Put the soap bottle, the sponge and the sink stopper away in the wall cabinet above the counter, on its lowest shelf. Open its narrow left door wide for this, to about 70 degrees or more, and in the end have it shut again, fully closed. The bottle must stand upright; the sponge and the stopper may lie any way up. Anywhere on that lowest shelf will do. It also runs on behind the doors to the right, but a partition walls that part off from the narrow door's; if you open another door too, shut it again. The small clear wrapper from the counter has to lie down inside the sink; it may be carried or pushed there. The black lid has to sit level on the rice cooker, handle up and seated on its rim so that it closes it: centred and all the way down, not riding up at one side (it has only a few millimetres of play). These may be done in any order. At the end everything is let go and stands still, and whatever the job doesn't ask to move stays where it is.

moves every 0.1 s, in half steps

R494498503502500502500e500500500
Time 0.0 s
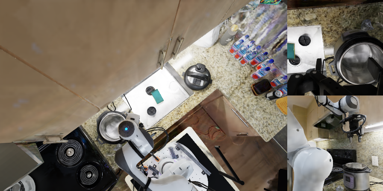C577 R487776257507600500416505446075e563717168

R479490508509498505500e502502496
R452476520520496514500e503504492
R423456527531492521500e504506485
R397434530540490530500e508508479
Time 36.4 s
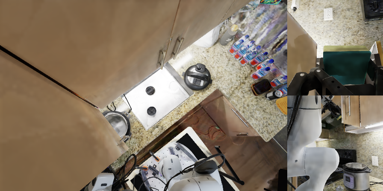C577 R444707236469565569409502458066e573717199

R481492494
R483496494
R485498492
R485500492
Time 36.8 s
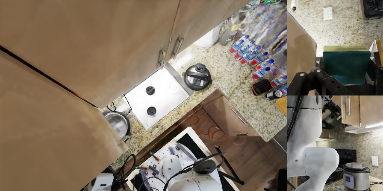C577 R443706236469565569409501458066e572717199

R485502494
R487502495
R492500499
hold
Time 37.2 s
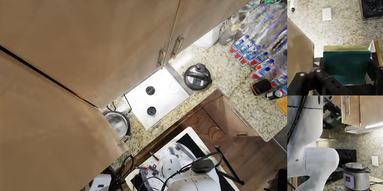C577 R441707235469566569409500459066e570716200

hold
hold
hold
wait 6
R487502526
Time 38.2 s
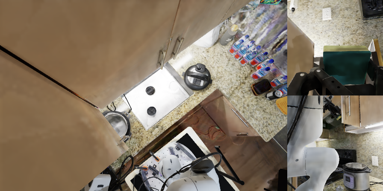C577 R441706236469566569409500460066e569716200

R470502550
R452502572
R451498562
R443494563
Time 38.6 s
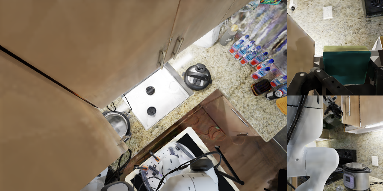C577 R439708244470566569408500461066e568715201

R437492566
R432490574
R443490561
R441490563
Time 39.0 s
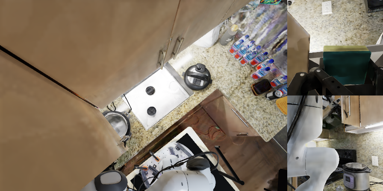C577 R432708253470566569408500461066e562714201

R437488566
R432490574
R443492561
R441494561
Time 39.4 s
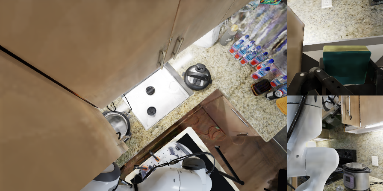C577 R425708264471565570408501461066e554713201

R437492564
R430492575
R441492561
R439492565
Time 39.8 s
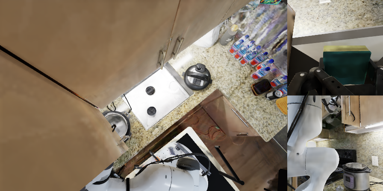C577 R419708273471566570408501461066e547713201

R435492568
R431490578
R441490567
R443492567
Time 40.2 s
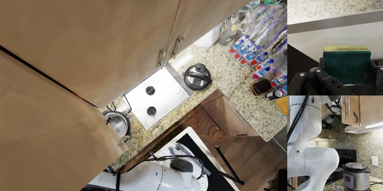C577 R412708283471566569408501460066e537714201

R449496560
R452498558
R461496549
R467500542
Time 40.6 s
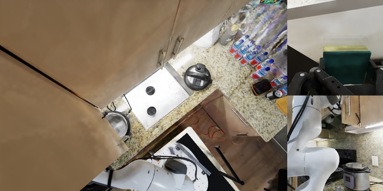C577 R408710289471566569408501460066e529715200

R470502538
R474502533
R478502533
R479500529
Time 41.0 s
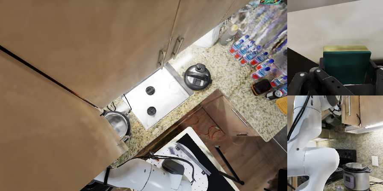C577 R406711292471566569408502461066e526716201

R483504524
R484508520
R484512518
R486510516
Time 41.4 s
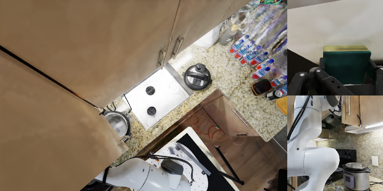C577 R405712294472566570408502461066e525716201

R488510516
R489508513
R491508513
R491506513
R491506513
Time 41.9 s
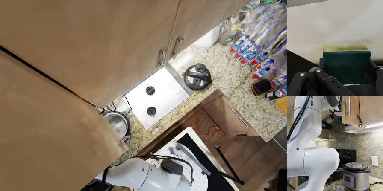C577 R404712294471565570408501460066e524716201

R493508511
R495508507
R496506502
R498504498
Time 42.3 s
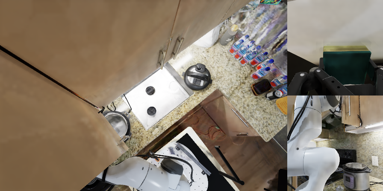C577 R404712296469565569409500459066e524716201

R498504498
R498504498
R500504498
R500504498
R500504498
R500504498
R500504498
R500504498
R500504498
R500504498500500500514
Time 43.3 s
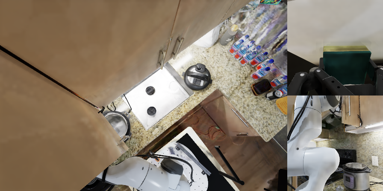C577 R404712296469565569409500459066e524716201

R500504498500500500509
R500504498500500500509
R500500498500502500505
R500488498
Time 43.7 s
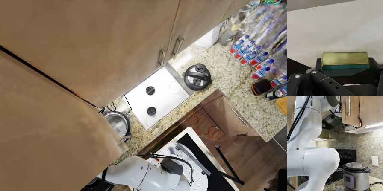C577 R403715296470566568409501459075e524716201

R502482498
R502480500
R504482500
R504486500
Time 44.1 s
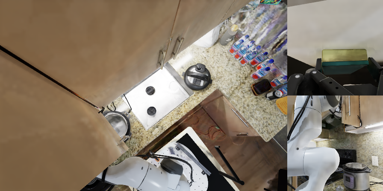C577 R403714295469566569409500459075e524716201

R504492500
R504498502
R518472468
R535444434500500498500
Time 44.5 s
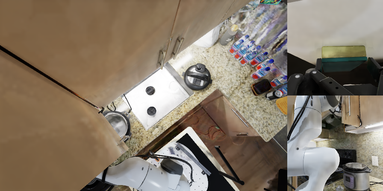C577 R403711294469565569409500459075e525716201

R550446410500498498500
R559458401500496500500
R563480404500496500500
R552504432
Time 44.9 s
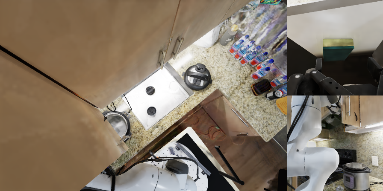C577 R409702280468564569409499459075e533714200

R549528434502498498500
R551542432
R551550422504502498500
R545544434
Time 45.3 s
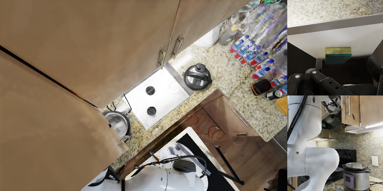C577 R415704271468563571409499459075e543713200

R541558441504504500500
R541574451508510501500
R541592451510514501500
R534580462508512499500
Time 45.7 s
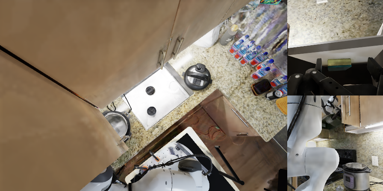C577 R418710264470561573407499463075e550713200

R529586472508514499500
R527590487510518501500
R525600493512522501500
R522584497510518499500
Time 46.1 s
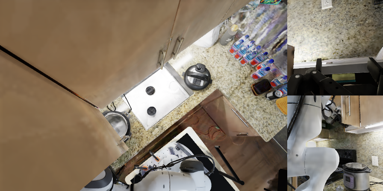C577 R420724259477558578404499472075e554713199

R520586500510518499500
R521586504510520499500
R521596506512522501500
R517580504510518499500
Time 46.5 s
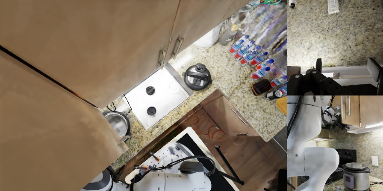C577 R422734259483555582402499480075e554713198

R515584508510518499500
R518586512510518497500
R522594516510520497500
R518578514508516497500
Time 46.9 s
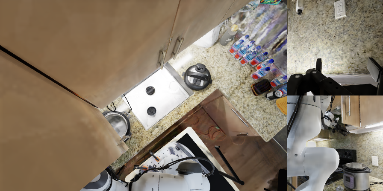C577 R424748259491553585400499490075e551713197

R520580516508516497500
R524580519506516497500
R529590523506516497500
R524574519506512497500
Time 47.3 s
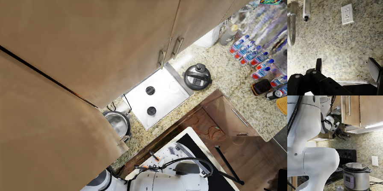C577 R426759261498552585400499498075e548712197

R527576523506510497500
R527578525504510498500
R532588531504510498500
R525574527504508498500
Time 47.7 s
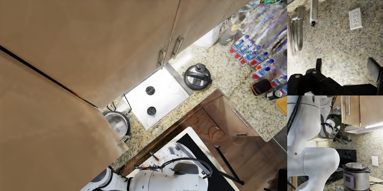C577 R430770264504551586400499505075e547712196

R526576533500504498460
R528578537498502498460
R535586544496502498460
R530570537496500500462
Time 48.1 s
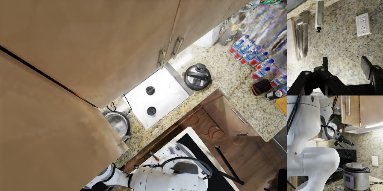C577 R435780269507552585400500508052e546713197

R533572539496500500470
R535574540494498501478
R541580544492498499486
R536568536494498499494
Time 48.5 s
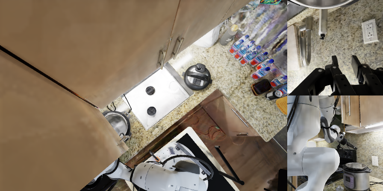C577 R440789275508555583400500510026e546713198

R539566538492496501500
R541568540492494501500
R548574547490494501500
R543562537492494501500
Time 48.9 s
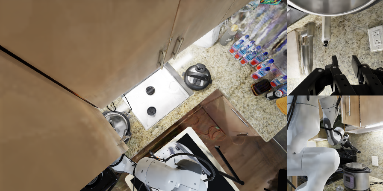C577 R445798282508558581400500509026e547713199

R547560539490494501500
R549558541486492502500
R556562546484490502500
R549550537488490499500
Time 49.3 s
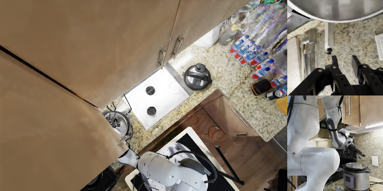C577 R451806289506562578400499508026e548713201

R553550538486488500500
R553552538486486498500
R558558546484484498500
R548548535486486498500
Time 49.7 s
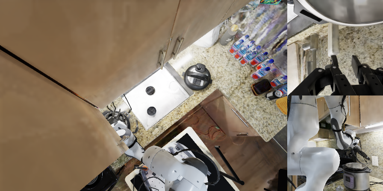C577 R458812296503567574400499505026e550713202

R551548536486486498500
R549550539484486498500
R554558546482484498500
R545550539485486496500
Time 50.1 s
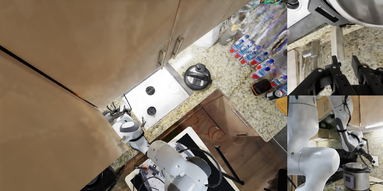C577 R465818303499573569400498501026e551713204

R547552543485486496500
R545556543485486496500
R550562551483484496500
R543552543487488495500
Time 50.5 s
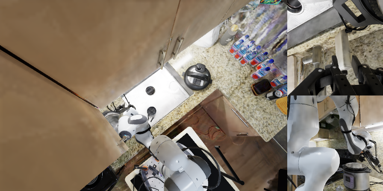C577 R472824310496577564400499496026e549714206

R542552548485488496500
R540552552485488496500
R545556561483488496500
R538546554487490495500
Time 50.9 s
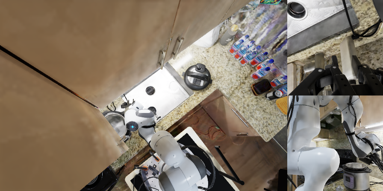C577 R479831316494582557400498491026e543714209

R541548558489490495500
R537548556489488495500
R532540547491490495500
R536544546491488495500
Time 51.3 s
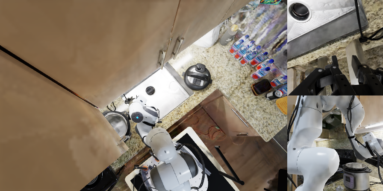C577 R485836324493586551401499488026e535716212

R530538533493490495500
R525530525496492496500
R534536536494490497500
R544542549492488497500
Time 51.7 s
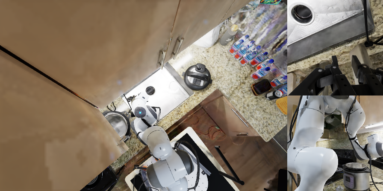C577 R488840327492588547401499485026e531718215

R552548563489488495500
R549544557491490495500
R542544552489490495500
R531540543489490495500
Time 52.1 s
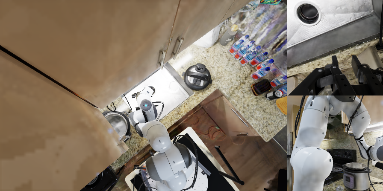C577 R496846335492590543402500481026e530720222

R526534537490492497500
R522530534492492497500
R519526528492494497500
R517522524494494497500
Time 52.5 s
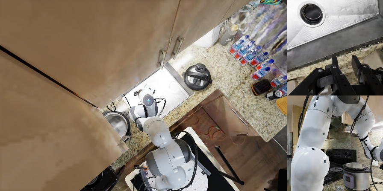C577 R499849339492592539402500479026e530723227

R514520520494496499500
R512518519494496499500
R514518517494496499500
R514518517494496499500
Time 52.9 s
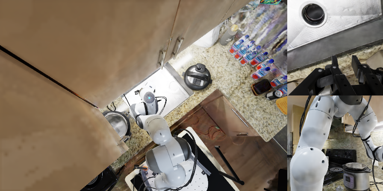C577 R501851341492592537402500478026e530724230

R512514513496496498500
R509512509
R505510506
R504508504
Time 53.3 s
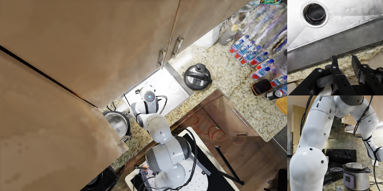C577 R501852342492593537403501478026e530725231

R504508504
R504506504
R504506504
R504504502
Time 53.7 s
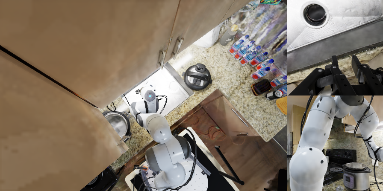C577 R502852342492593536403501477026e530725231

hold
hold
hold
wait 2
R500500500498498500500e502500500
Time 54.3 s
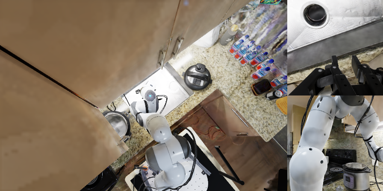C577 R502853342492593536403501476026e530725232

R504508498498494498500e500502504
R507516495498490496500e501504508
R513528492497482492500e499508512
R517542490497476488500e498512518
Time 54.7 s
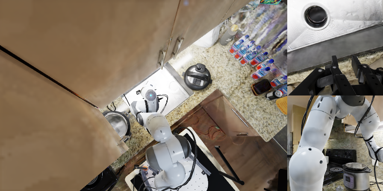C577 R503854342492594534404502472026e531725232

R522552485494470487500e499516524
R524562483492464485500e497518529
R528568479492458485500e500522532
R529572476492454485500e500524534
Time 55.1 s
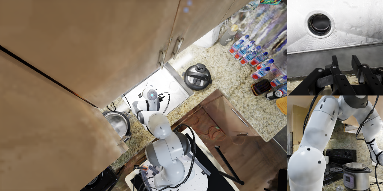C577 R507864339493596529412508453026e531728236

R531576474490450485500e500526536
R531580470490446485500e500528538
R531582468490444487500e502530538
R528582467489442489500e503532540
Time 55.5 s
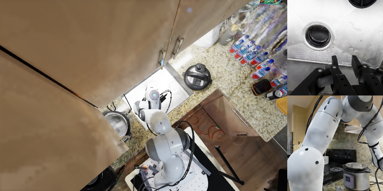C577 R512876333493598521430510430026e531732242

R528582465489442491500e505532540
R528580465489442491500e507534540
R526578463491442493500e508534537
R524574463491444495500e508534537
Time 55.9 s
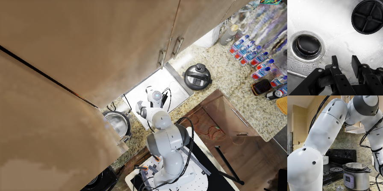C577 R516888327492599512454507411026e532736247

R522570461492446499500e508532533
R520564463492450501500e510530531
R518558466492454501500e509528529
R514552468494458501500e509526525
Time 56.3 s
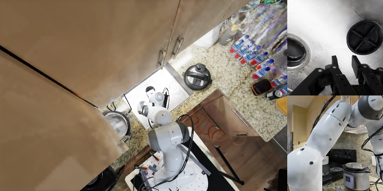C577 R519898320490599505479503402026e533741251

R513544472494464503500e508524521
R509536477496470502500e508520517
R508528483498476502500e506514513
R507518489500484500500e505510509
